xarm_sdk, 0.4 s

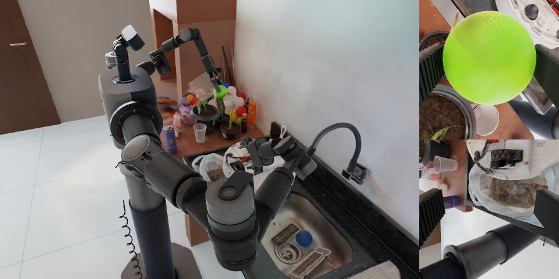R 362 -294 267, 10 73 -68, 9 -69 -72, 72. L 505 261 280, 22 -56 -80, -61 -72 33, 67. Camera -67 -994 902, 31 77 -56, 93 -37 0
right.set_servo_cartesian([362.0, -293.8, 266.5, -133.4, -7.7, -0.9])
right.set_gripper_position(822)
left.set_servo_cartesian([504.7, 260.8, 280.2, 157.6, -29.9, -28.9])
left.set_gripper_position(756)

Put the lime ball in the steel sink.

right.set_servo_cartesian([361.9, -293.8, 266.7, -133.4, -7.8, -0.9])
right.set_gripper_position(849)
left.set_servo_cartesian([495.2, 2.6, 281.2, 164.7, -44.3, -61.5])
left.set_gripper_position(705)
